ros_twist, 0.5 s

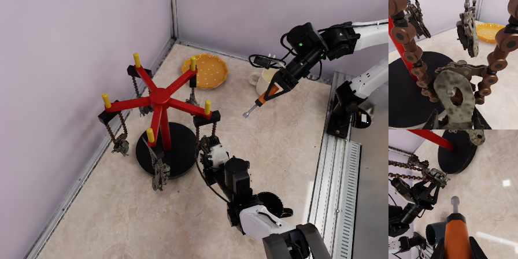R 267 -198 210, 44 65 -62, 0 -69 -72, 24. L 374 9 107, 72 -61 -33, -64 -77 3, 36. Camera 242 413 885, 23 -50 -83, -91 -41 0

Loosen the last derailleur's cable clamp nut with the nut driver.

right_twist: {linear: {x: 0.031, y: 0.050, z: -0.025}, angular: {x: 0.01, y: -0.01, z: 0.01}}
right_gripper: {position: 0.000}
left_twist: {linear: {x: -0.019, y: -0.024, z: 0.009}, angular: {x: -0.43, y: 0.37, z: 0.02}}
left_gripper: {position: 0.000}
